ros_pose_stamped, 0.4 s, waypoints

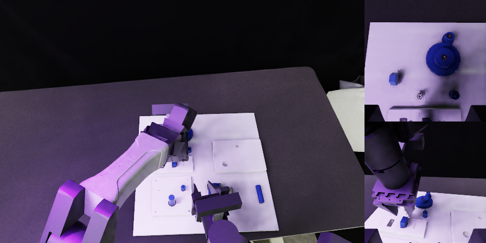R 303 -74 89, 99 10 -9, 10 -100 -1, 35. L 419 -8 48, 53 -5 -85, -8 -100 1, 35. Camera 14 7 814, 57 -6 -82, -11 -99 0
right_pose: {position: {x: 0.3035, y: -0.0739, z: 0.0893}, orientation: {x: -0.737, y: -0.034, z: -0.674, w: 0.036}}
right_gripper: {position: 0.0348}
left_pose: {position: {x: 0.4193, y: -0.0082, z: 0.0478}, orientation: {x: 0.961, y: -0.035, z: 0.275, w: 0.016}}
left_gripper: {position: 0.0348}

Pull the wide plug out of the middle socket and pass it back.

right_pose: {position: {x: 0.3031, y: -0.0737, z: 0.0889}, orientation: {x: -0.735, y: -0.034, z: -0.676, w: 0.038}}
right_gripper: {position: 0.0349}
left_pose: {position: {x: 0.4209, y: -0.0125, z: 0.0341}, orientation: {x: 0.964, y: -0.037, z: 0.265, w: 0.010}}
left_gripper: {position: 0.0358}
